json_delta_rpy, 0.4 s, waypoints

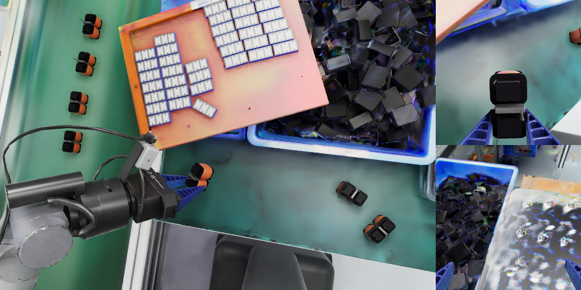R 442 -321 329, 80 22 -56, 26 -97 -2, 103. L 258 181 100, 32 -65 -69, -40 -75 52, 30. Camera 300 38 700, 7 18 -98, 14 -98 -17

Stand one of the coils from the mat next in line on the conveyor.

{"left": {"position": {"x": -36.3, "y": 269.4, "z": -52.0}, "rotation": {"roll": 26.2, "pitch": 1.3, "yaw": 19.5}, "grip": 0.18}}
